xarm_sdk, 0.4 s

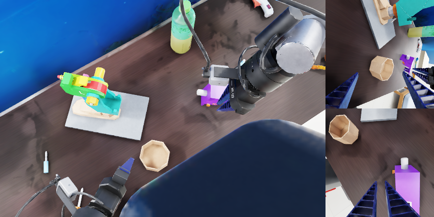R 267 -251 93, 11 50 -86, 80 -55 -22, 18. L 246 50 102, 48 -58 -66, 27 -62 74, 94. Camera 136 6 878, 25 -15 -96, -52 -85 0
right.set_servo_cartesian([267.5, -250.8, 92.6, -165.9, -27.2, 49.0])
right.set_gripper_position(150)
left.set_servo_cartesian([245.8, 49.7, 102.4, 131.8, -7.9, 32.5])
left.set_gripper_position(771)

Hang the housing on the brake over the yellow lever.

right.set_gripper_position(157)
left.set_servo_cartesian([241.2, 101.2, 107.3, 139.2, -26.0, 24.3])
left.set_gripper_position(778)
